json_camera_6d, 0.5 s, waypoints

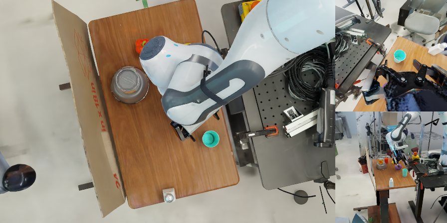R 107 50 1069, 41 55 73, -74 67 -9, 87. Camera 1156, 0 -7 -100
{"arm": {"position": [0.107, 0.050, 1.069], "rotation": [0.531, 0.502, -0.683, -0.741, 0.665, -0.088], "gripper": 0.087}}

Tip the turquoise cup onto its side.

{"arm": {"position": [0.107, 0.057, 1.062], "rotation": [0.476, 0.504, -0.721, -0.758, 0.651, -0.046], "gripper": 0.088}}
